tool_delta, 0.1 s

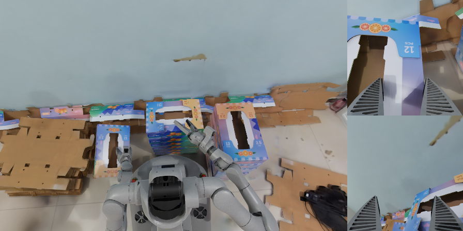R 35 1022 553, -64 7 76, 58 70 43, 119. L -418 1454 546, -31 65 70, 94 32 12, 93. Camera 1746, -1 86 50, 100 1 0

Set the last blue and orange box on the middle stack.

R485483520504499506501 L507497492504502503493
